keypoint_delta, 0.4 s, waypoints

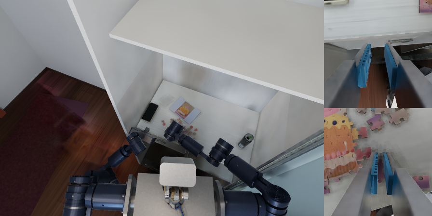R 128 1310 538, 31 88 36, 75 0 -66, 8. L -104 1256 534, 23 88 42, 88 -1 -48, 17. Camera 1326, -1 86 51, 100 1 0

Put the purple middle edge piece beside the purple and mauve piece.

R499484501506500497494500507 L500500500496500502504499498
